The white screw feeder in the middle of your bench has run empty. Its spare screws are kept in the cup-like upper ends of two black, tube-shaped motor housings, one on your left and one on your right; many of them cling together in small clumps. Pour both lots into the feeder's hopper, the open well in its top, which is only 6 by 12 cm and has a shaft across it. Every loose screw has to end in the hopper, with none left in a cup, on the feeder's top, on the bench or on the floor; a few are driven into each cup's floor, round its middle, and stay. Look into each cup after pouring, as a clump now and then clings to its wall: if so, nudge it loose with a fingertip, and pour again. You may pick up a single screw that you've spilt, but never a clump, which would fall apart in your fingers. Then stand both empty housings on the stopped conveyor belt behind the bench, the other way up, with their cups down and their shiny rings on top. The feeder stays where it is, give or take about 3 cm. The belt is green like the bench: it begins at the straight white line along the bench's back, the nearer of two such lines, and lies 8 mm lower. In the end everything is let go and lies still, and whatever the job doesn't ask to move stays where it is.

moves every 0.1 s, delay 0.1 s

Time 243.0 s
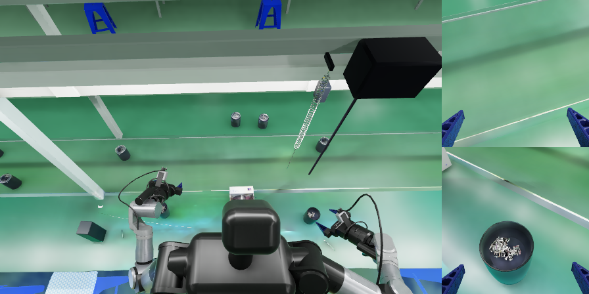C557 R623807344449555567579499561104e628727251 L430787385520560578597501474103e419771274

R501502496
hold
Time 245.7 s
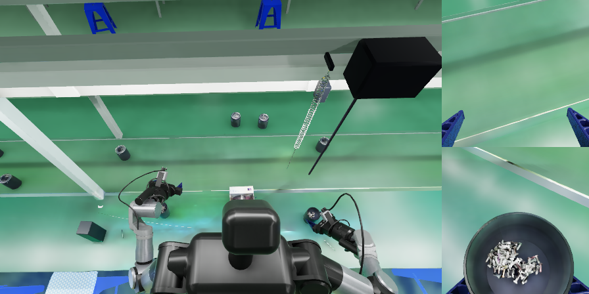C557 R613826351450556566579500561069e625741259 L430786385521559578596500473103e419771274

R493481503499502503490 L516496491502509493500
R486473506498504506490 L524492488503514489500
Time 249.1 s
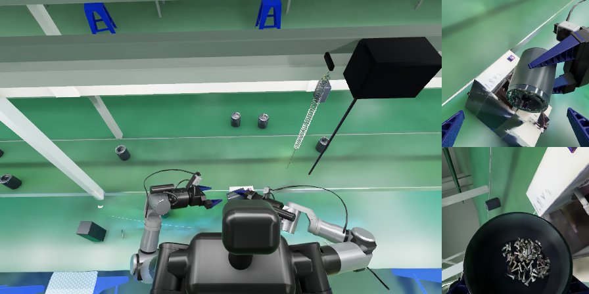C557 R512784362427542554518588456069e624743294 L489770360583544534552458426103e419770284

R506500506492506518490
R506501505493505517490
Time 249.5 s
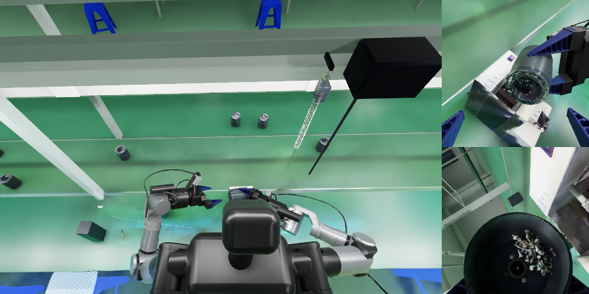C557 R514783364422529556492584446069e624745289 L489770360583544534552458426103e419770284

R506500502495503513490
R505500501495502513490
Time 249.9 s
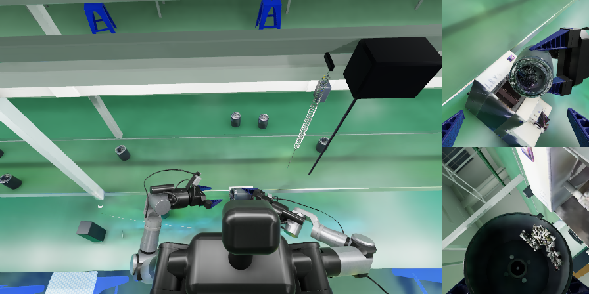C557 R516783365420518557475577441069e624745289 L489770360583544534552458426103e419770284

R506499502495502512490
R506498502495501512490
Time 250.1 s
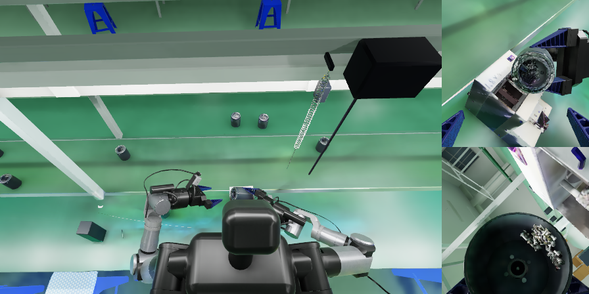C557 R517782365419513558467572439069e623746289 L489770360583544534552458426103e419770284

R506499502494500511490
R506499502494500511490
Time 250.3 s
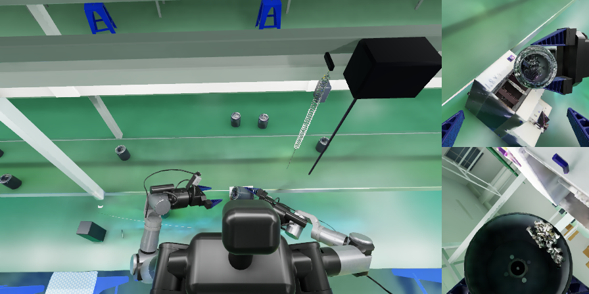C557 R518782365419508557461566436069e623746290 L489770360583544534552458426103e419770284

R506499502494500511490
R505499502494500510490
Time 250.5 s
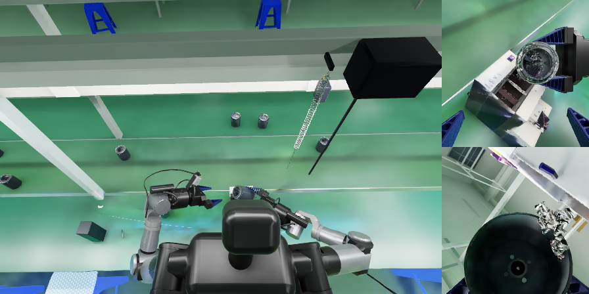C557 R520781365418504557456559433069e623746291 L489770360583544534552458426103e419770284

R505499502495500509490
R503499501497500506490
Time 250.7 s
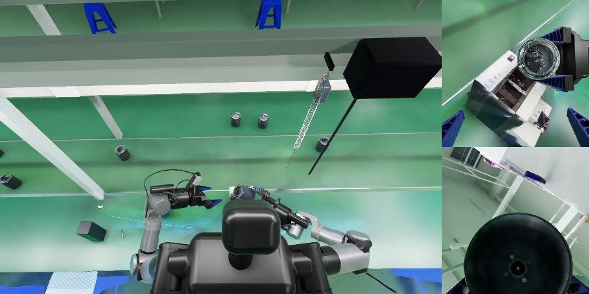C557 R521781366418501557452553430069e622746292 L489770360583544534552458426103e419770284

R502500501498500504490
hold
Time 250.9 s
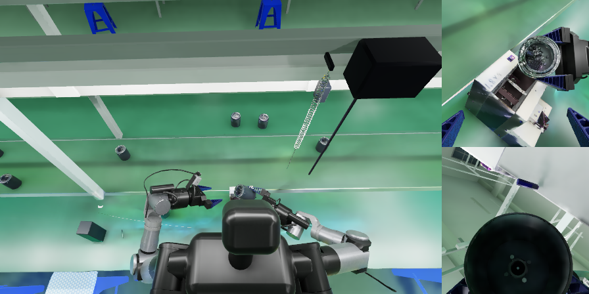C557 R521781366418499557451550429069e622747292 L489770360583544534552458426103e419770284

hold
hold
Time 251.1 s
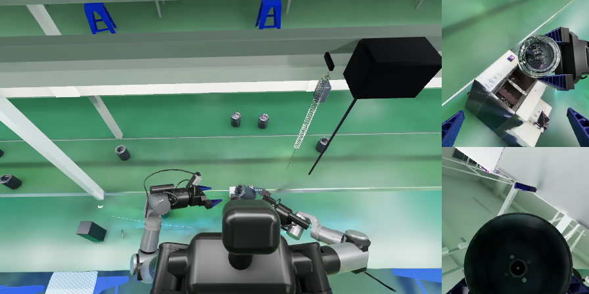C557 R522781366418499557450549429069e622747293 L489770360583544534552458426103e419770284

hold
hold
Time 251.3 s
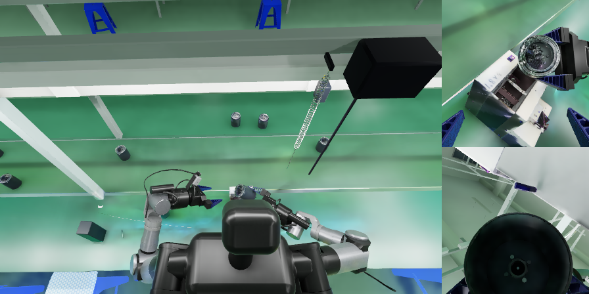C557 R522781366418499557450549429069e622747293 L489770360583544534552458426103e419770284

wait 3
L505500500
L510501500499500500500
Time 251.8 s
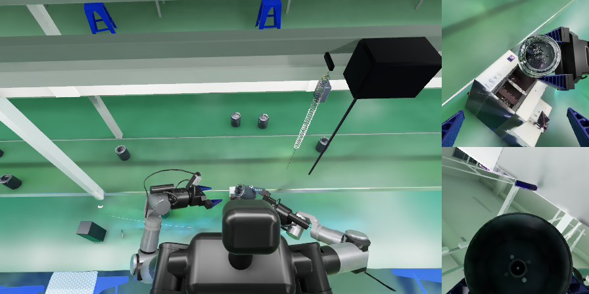C557 R521781366418498557450549429069e622747293 L490771360583545534553458426103e419770284

L524500500498499498500
L535500501498498498500
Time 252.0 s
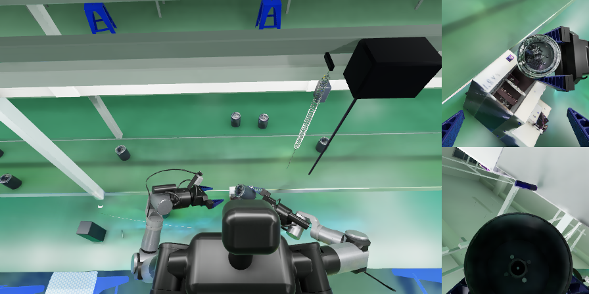C557 R521781366418498557450549429069e622747293 L492771360583545534553457427103e420771285

L544501501498499498500
L547502502497500498500
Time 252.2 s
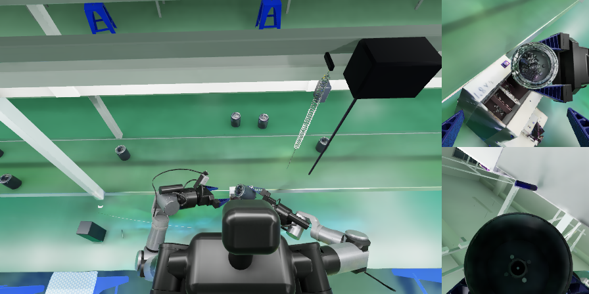C557 R521781366418498557450549429069e622747293 L500772361582545534554455429103e424772287

L543505504498500498492
L537509506499500498492
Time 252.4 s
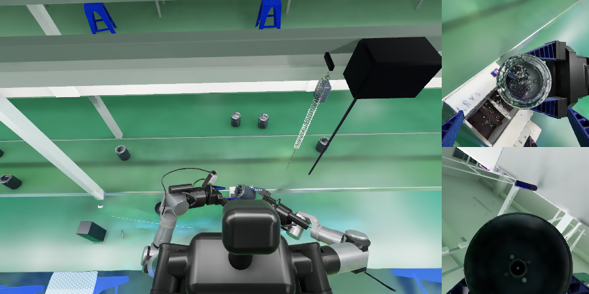C557 R522781366418498557450549429069e622747293 L509773362583545534554453430102e429774290

L528510506499500499489
L521509506499501499492
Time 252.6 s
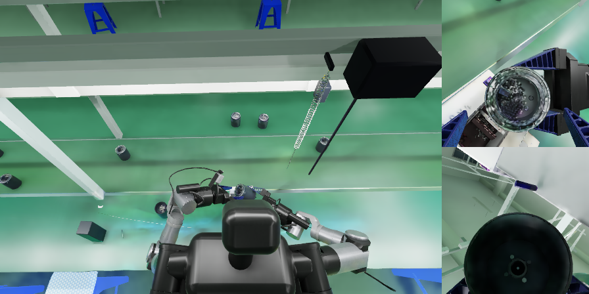C557 R522781366418498557450549429069e622747293 L516775363583544534554453430094e433775292

L514506504e501498507
L509504503e496497505
